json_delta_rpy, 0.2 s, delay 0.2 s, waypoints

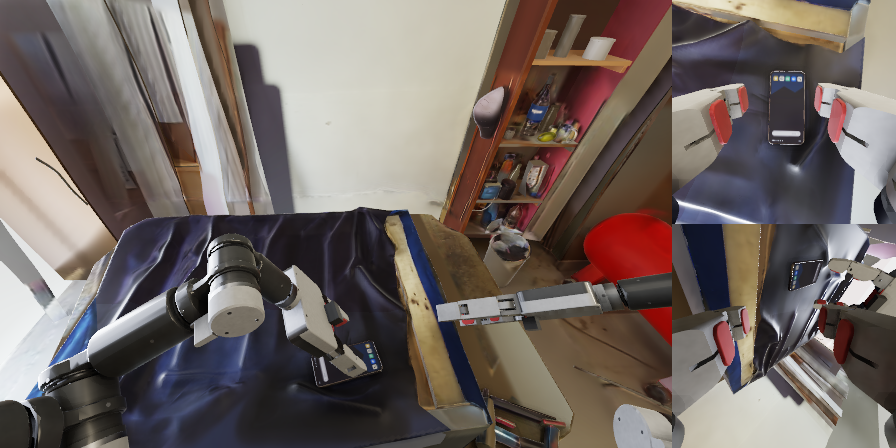R 438 -279 380, 24 74 -62, -27 67 69, 106. L 406 -38 317, 13 -43 -89, -97 -25 -2, 106. Base. Camera 75 1 986, 75 -1 -66, -1 -100 1

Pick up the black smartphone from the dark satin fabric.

{"right": {"position": {"x": -0.7, "y": 0.8, "z": 0.6}, "rotation": {"roll": -0.1, "pitch": -0.2, "yaw": -0.2}}, "left": {"position": {"x": -0.2, "y": -20.0, "z": -40.0}, "rotation": {"roll": -0.2, "pitch": 0.0, "yaw": -0.5}}, "base": {"forward": -0.2, "left": 0.1, "turn_left": 0.0}}
